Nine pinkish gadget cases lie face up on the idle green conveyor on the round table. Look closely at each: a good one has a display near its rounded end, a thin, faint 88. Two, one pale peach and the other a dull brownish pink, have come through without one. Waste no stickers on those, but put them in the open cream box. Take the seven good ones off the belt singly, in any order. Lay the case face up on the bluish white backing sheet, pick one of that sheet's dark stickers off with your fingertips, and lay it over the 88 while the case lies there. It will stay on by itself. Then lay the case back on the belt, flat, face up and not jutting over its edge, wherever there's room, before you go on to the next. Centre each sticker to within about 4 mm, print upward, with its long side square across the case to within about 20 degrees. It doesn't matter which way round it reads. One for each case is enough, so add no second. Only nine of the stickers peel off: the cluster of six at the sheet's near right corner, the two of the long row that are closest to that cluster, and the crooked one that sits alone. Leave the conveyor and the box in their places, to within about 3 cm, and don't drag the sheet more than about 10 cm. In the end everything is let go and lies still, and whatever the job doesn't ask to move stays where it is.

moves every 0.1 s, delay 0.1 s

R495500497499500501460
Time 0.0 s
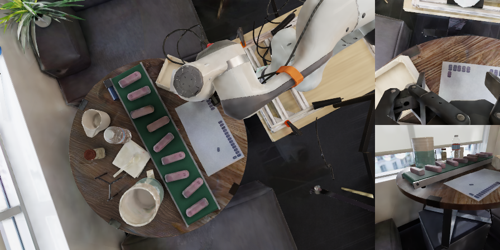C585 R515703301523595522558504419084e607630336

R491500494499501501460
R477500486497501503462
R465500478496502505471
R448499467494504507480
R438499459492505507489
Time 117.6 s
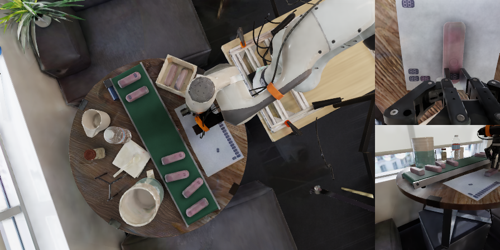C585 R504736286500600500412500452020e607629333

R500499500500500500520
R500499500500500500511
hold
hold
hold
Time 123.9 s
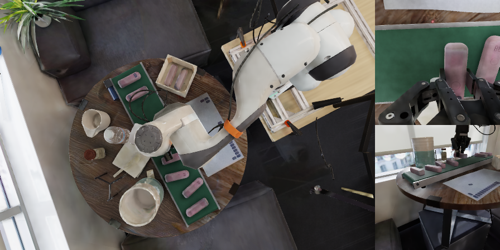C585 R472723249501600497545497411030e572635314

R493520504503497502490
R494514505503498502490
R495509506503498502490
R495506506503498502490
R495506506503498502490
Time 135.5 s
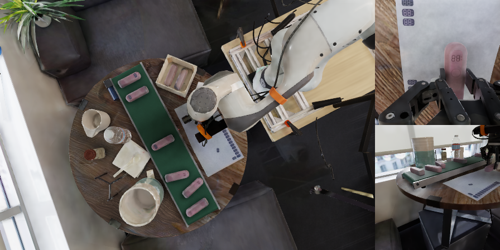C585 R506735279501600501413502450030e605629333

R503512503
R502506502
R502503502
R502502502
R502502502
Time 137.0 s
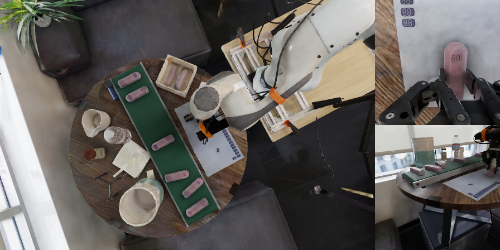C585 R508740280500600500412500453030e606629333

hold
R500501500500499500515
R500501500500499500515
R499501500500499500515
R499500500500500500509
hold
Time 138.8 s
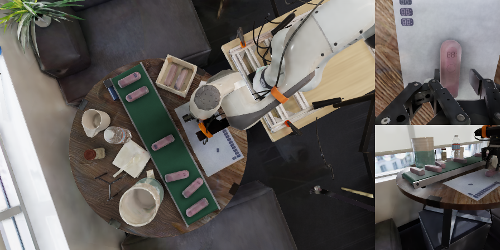C585 R506736280499600499412498452045e608630334

R524484526
R533491536
R536501539
R535507538
R527518528
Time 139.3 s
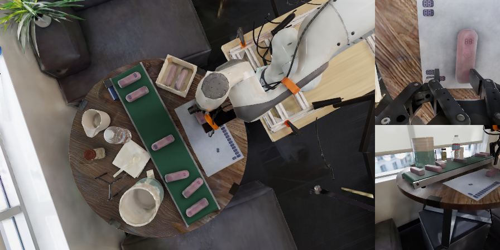C585 R512731287499600500412499453045e616631337

R520528519
R511528511
R505525506
R501515504
R499508503
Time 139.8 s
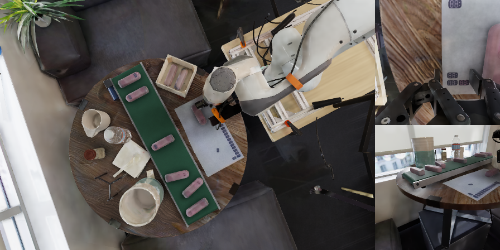C585 R519740293500600500412500453045e622633340

R498503503
R498502502
R498502502
R498502503
R498502503
R498501502
R499501502
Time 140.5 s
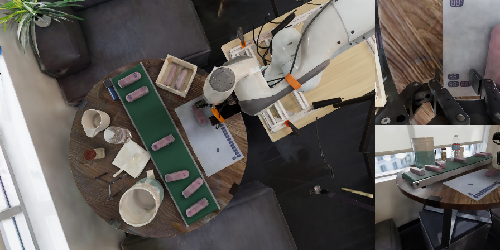C585 R519741294500600499412500453045e622633340

hold
hold
hold
hold
hold
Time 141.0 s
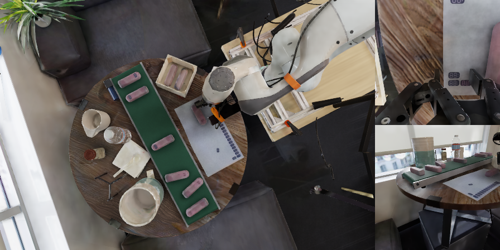C585 R518741294500600500412500452045e621633340

hold
hold
R500500498500500500484
R500500497500500500484
R500502498500500500486
R500504498500500500495
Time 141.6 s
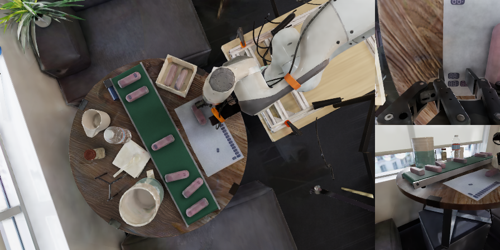C585 R519741294500600500412500452031e621633340

R500506499
R500507500
R500506500
R501504500
R501502500
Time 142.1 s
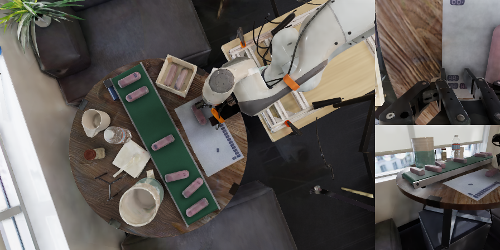C585 R518743293500600500413500452028e620633340

R501502500
R501502500
R501502500
R501502500
R501502500
R501502500
R501502500500501500472
R501502500500501500472
R501502501500501500474
R501503501500501500483
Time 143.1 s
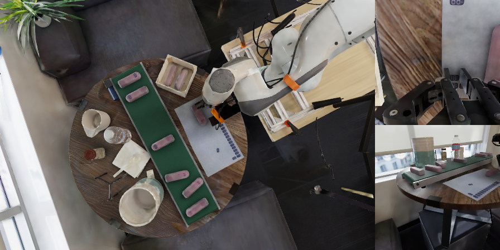C585 R518743293500600500412500452017e620633340

R501503501500501499484
R501503501500501499484
R501503501500501499484
R501503501
R501503501
R501503501
R501503501
R501503501
R501503501
R501498501
R501493501
R501479500
R501466500
R499459494
R497457487
R492466471
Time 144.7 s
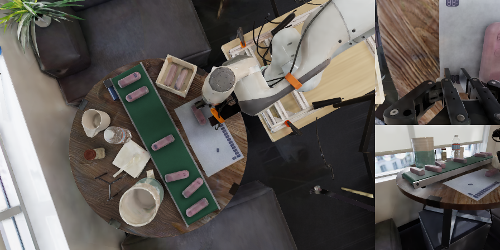C585 R517737293499600500412499452016e621633340

R489477457
R487486451
R486492449501501496490
R488497459500501496490
R491500469499501496490
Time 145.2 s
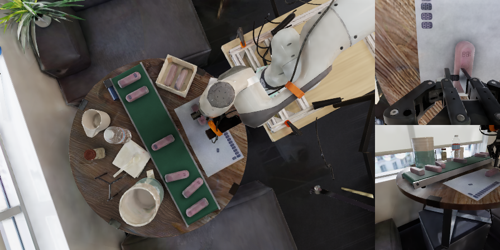C585 R513732281497600501412498452016e616631337

R494503480499501497490
R497505486498501497490
R499501489498501498490
R500497490
R500494491
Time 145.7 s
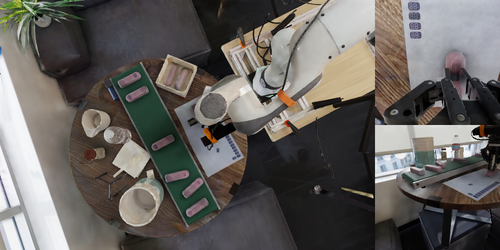C585 R511735276499600502412500452016e609630333

R500493491
R500492491
R500493493
R500495496
R501497500
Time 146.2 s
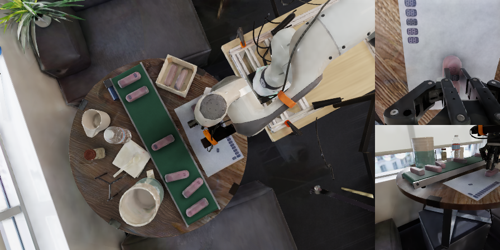C585 R511734274499600500412499452016e609630333

R501499502
R501500503
R501500503
R501500502
hold
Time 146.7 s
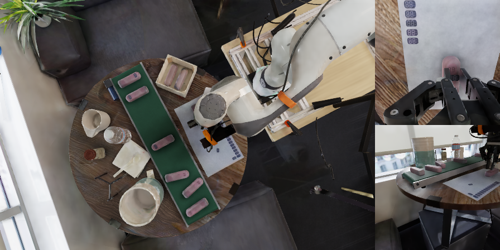C585 R511734274500600500412500453016e609630333

hold
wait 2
R501501498
R503502495
R503504494
R503505494
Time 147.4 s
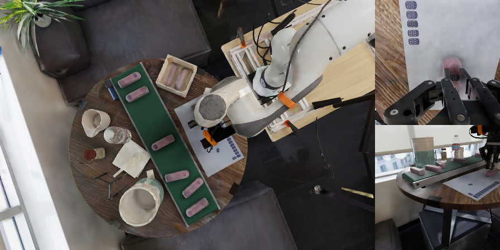C585 R511734274501600500412501453016e608630332

R502506495
R500506497
R500504498
R499503498
R499502498
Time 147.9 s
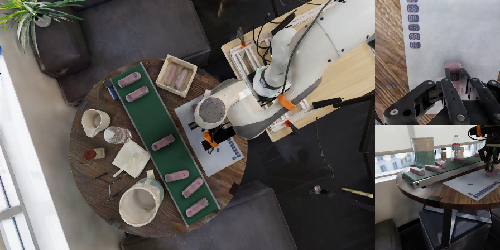C585 R512735273502600501412502452016e608630332

R499502498
R499502498
R499502498
R499502498
R499502498
R500502499
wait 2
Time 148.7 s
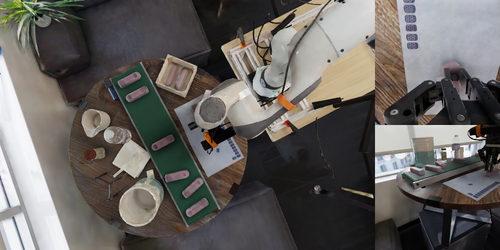C585 R512736272501600500412501453016e608630332

hold
hold
hold
hold
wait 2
R500499501500500500529
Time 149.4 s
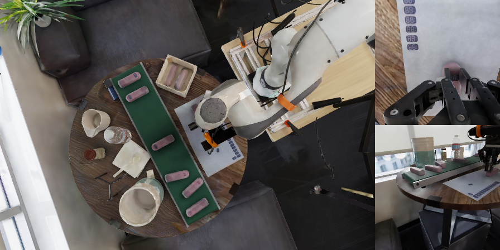C585 R512736272500600500412500453016e608630332

R500499501500500500529
R500499501500500500528
R500499501500500500520
R500499501500500500511
hold
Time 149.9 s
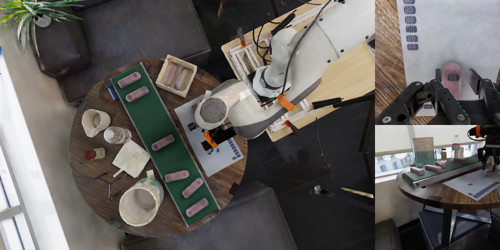C585 R512736272500600500412500453041e608630332

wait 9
R499501504
R497502508
R492508516
R488514524
R487516524
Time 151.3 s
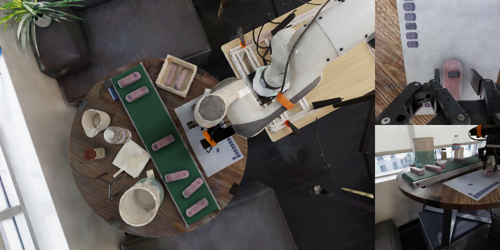C585 R511737274501600500411501454044e608630332

R486516522
R489512515501498501500
R491508509502497502500
R492506505502497502500
R492504504502497502500
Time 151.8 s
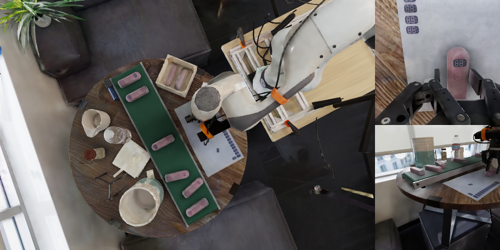C585 R510740279502600499411501455044e607629333

R492504504502497501500
R493504504502498501500
R493504503
R495503502
R497501501
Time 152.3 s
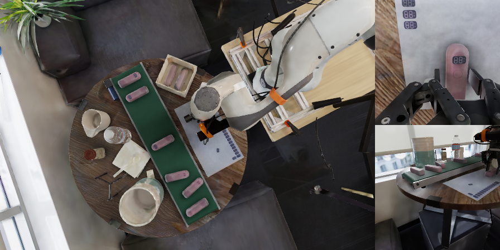C585 R508741280501600500412501453044e606629332

hold
R499498499
R499498499
R499498499
hold
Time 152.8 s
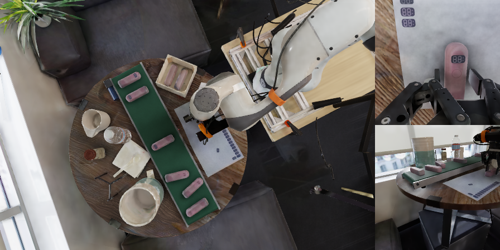C585 R508741280500600500412500453044e606629332

hold
hold
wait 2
R501500500500500500460
R501500500500500500460
R501500500500500500460
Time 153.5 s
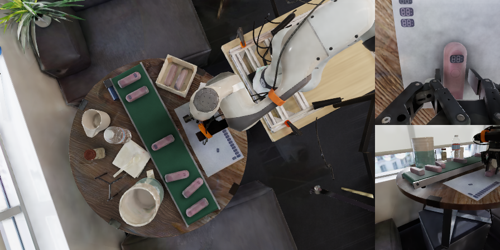C585 R507741280500600500412500453038e606629332

R501500500500500500468
R501500500500500500471
R501500500500500500471
R501500500500500500471
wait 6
R501495500
R501490500
R501476500
R501462500
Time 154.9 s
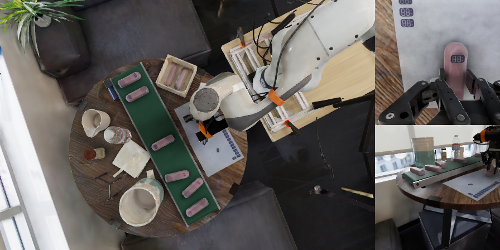C585 R507740280500600500412500453030e606629332

R498450495500494500490
R494444489499488500490
R487450476499475500490
R481458464500465499490
R473474451500454498490
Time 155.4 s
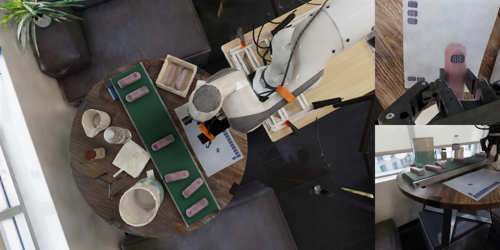C585 R505726278499600500417499444030e609630333

R465488442501447498490
R459499438502442497490
R455504437502440497490
R454505436502439497490
R453504436502439498490
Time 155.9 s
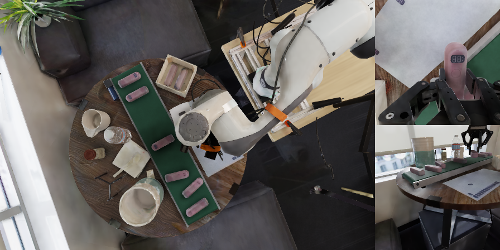C585 R495718256498600499477498403030e593630325

R457502443502445498490
R461501448502451498490
R470505461502464499490
R477508471502474499490
R486519483502484499490
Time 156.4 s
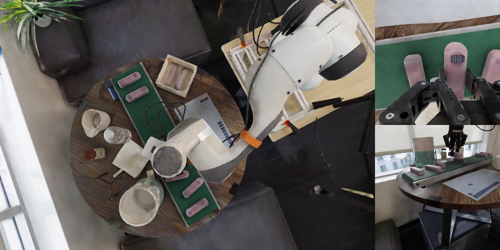C585 R482720237500600499538499408030e576634313

R492527491502491499490
R495528495501495500490
R495525496500497501490
R495518496
R496511497
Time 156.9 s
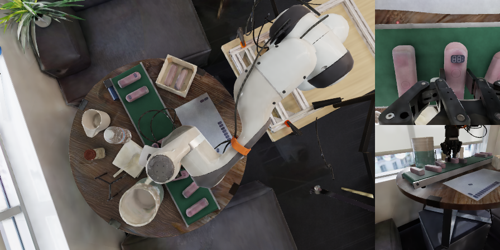C585 R480728234502600501546500411030e570637309

R496506498
R496504498
R496503498
R498503499
R499502499
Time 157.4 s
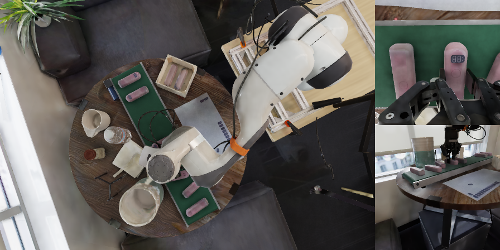C585 R479730234501600500547500412030e570637309

hold
hold
hold
hold
hold
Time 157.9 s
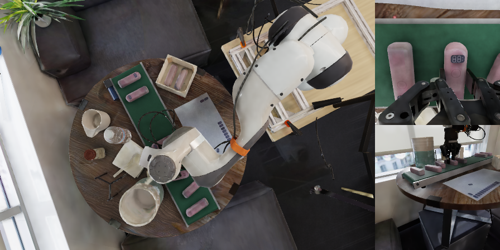C585 R479730233500600500548500412030e570637309

hold
hold
R501500500500500500515
R501500500500500500515
R500500501500500500515
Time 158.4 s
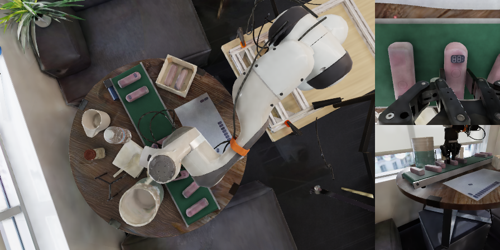C585 R479730234500600500548500412033e570637309

R500500501500500500509
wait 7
R501494500
R501487500
R501476500
R501467499
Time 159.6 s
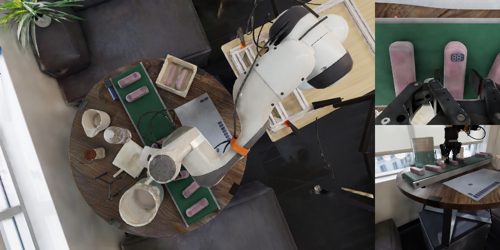C585 R479729234500600500548500412045e570637309

R505470490501505499500
R509477481502510498500
R515488465502517497500
R519495453502523497500
R516500455502521497500
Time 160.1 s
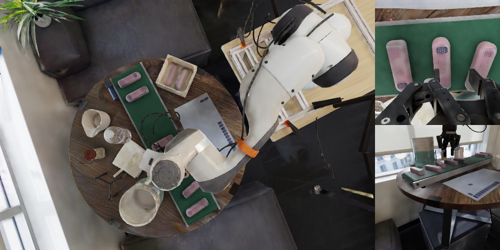C585 R481720228498600498540499408045e572636309

R511502462502518497500
R503503477503512497500
R498502489503508497500
R497501495502506498500
R498500497502504498500
